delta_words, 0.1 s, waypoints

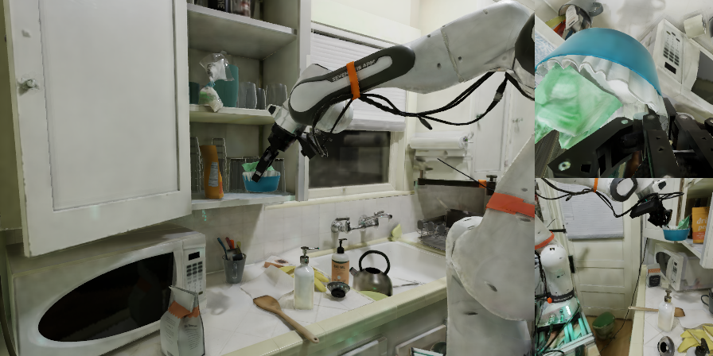R -31 71 843, -50 81 30, -22 21 -95, 10. Camera 519, 0 9 100, 100 0 0

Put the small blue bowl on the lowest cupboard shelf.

R left 5 away 10 tipaway 0 close 9
